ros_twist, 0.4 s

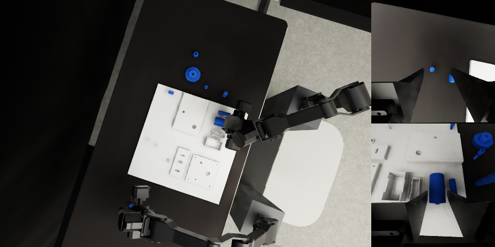R 286 -61 32, 58 6 -81, 11 -99 0, 40. L 504 369 61, 51 12 -85, 28 -96 3, 57. Camera 414 40 1196, 2 -4 -100, -93 -38 0

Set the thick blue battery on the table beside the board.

right_twist: {linear: {x: -0.001, y: 0.000, z: -0.001}, angular: {x: 0.00, y: -0.01, z: -0.01}}
right_gripper: {position: 0.022}
left_twist: {linear: {x: 0.000, y: 0.000, z: 0.000}, angular: {x: 0.00, y: 0.00, z: 0.00}}
left_gripper: {position: 0.057}
